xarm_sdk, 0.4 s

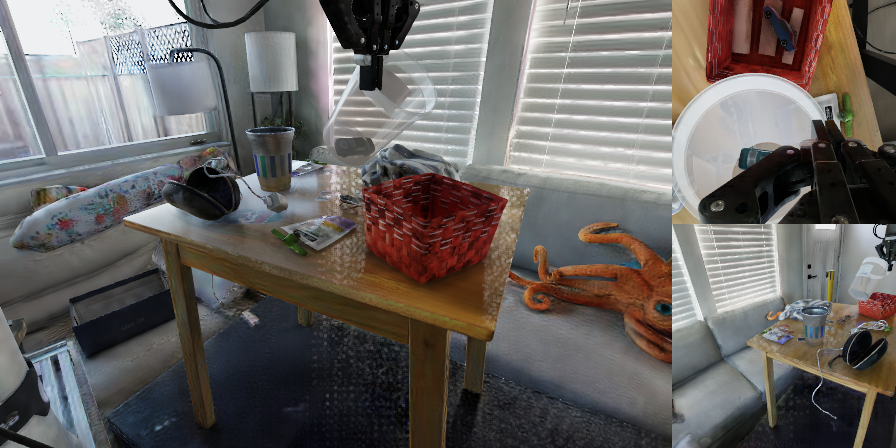R 432 -133 220, 0 2 -100, -100 7 0, 5. Camera 102 -429 226, 62 68 -39, 73 -68 -2
arm.set_servo_cartesian([432.2, -132.9, 219.9, 179.9, 1.3, -93.8])
arm.set_gripper_position(49)

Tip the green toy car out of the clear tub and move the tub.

arm.set_servo_cartesian([421.0, -138.8, 201.0, 180.2, 24.5, -91.3])
arm.set_gripper_position(0)
